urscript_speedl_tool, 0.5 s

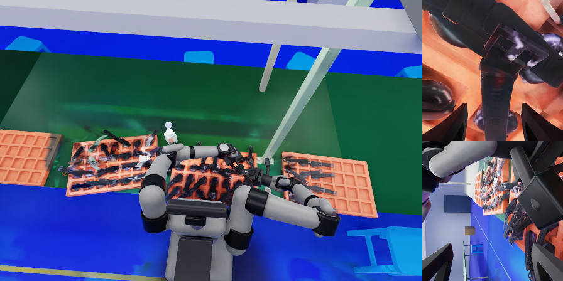R 199 1111 387, -90 22 38, 25 97 4, 66. L 143 1254 509, 0 100 0, -88 0 -47, 45. Camera 1303, 2 89 46, 100 -2 0

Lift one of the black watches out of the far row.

speedl(in_tool([0.000, 0.000, 0.000, 0.00, 0.00, 0.00]), a=5) # right
rq_move(67) # right
speedl(in_tool([0.001, 0.001, 0.015, 0.00, 0.00, 0.00]), a=5) # left
rq_move(125) # left
